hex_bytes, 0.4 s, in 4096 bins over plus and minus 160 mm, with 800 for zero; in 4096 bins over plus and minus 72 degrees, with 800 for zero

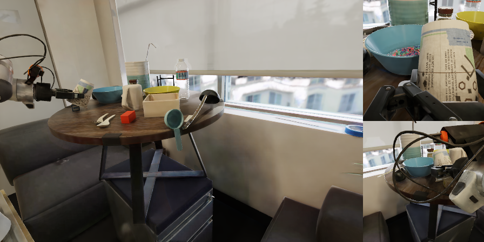R -462 141 805, 79 24 56, 58 0 -82, 75. Camera 206, -2 34 94, 100 5 0

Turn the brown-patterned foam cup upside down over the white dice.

7997FD787800800800248
